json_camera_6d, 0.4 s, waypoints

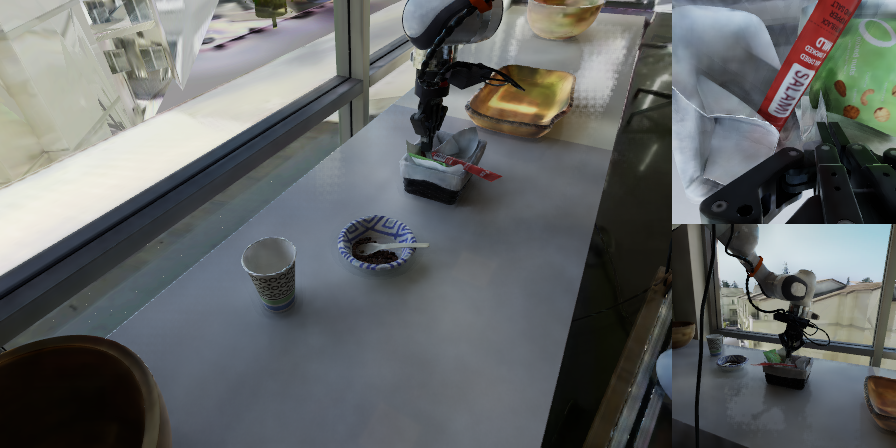R 211 -182 907, 3 87 50, -65 40 -65, 5. Camera 563, -5 -76 -65
{"arm": {"position": [0.211, -0.182, 0.907], "rotation": [0.761, 0.307, -0.572, -0.649, 0.397, -0.649], "gripper": 0.005}}

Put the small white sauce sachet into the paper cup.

{"arm": {"position": [0.210, -0.180, 0.904], "rotation": [0.761, 0.312, -0.569, -0.649, 0.389, -0.654], "gripper": 0.000}}
